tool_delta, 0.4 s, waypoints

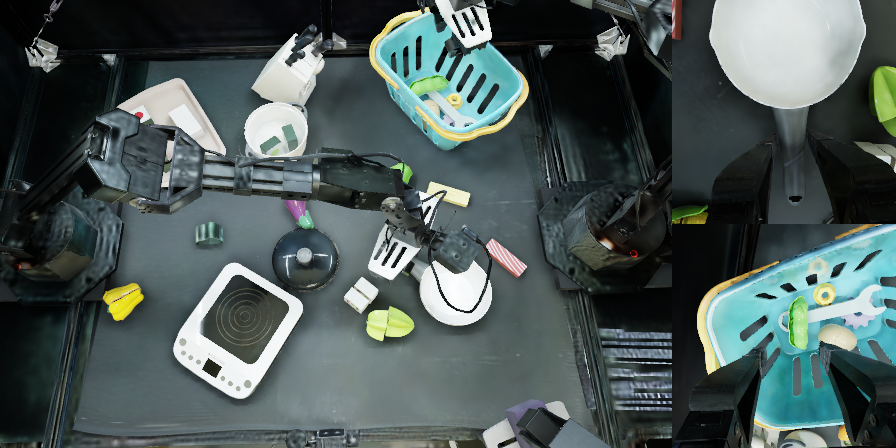R 188 655 594, 11 97 21, 32 16 -93, 44. L 118 767 228, 26 95 -19, -53 -2 -85, 26. Camera 806, -1 93 36, 100 1 0

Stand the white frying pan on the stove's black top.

R500499500501500500501 L494537404502503499474
